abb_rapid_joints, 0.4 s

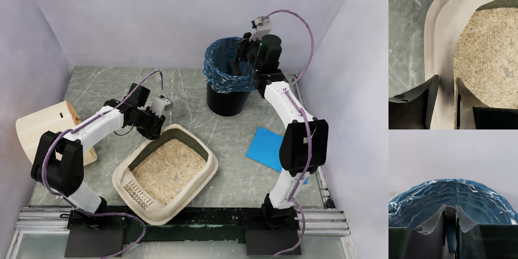R joints 9 104 88 12 -7 2, 566 -198 327, 96 27 -8, 27 -96 -5, 11. L joints -24 92 64 -36 21 17, 296 114 113, 24 -50 -83, -73 -66 18, 21. Camera -182 -1 965, 51 -3 -86, -1 -100 3
T_ROB_R: MoveAbsJ [8.5,104.4,87.9,12.4,-7.4,2.3], vmax, fine, tool0;
T_ROB_R: g_MoveTo 11.2;
T_ROB_L: MoveAbsJ [-24.2,91.8,64.0,-35.7,20.7,16.7], vmax, fine, tool0;
T_ROB_L: g_MoveTo 21.3;

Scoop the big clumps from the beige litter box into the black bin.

T_ROB_R: MoveAbsJ [2.6,105.9,90.8,13.5,-15.0,19.5], vmax, fine, tool0;
T_ROB_R: g_MoveTo 0.0;
T_ROB_L: MoveAbsJ [-24.1,92.2,63.1,-35.7,20.1,17.3], vmax, fine, tool0;
T_ROB_L: g_MoveTo 12.0;
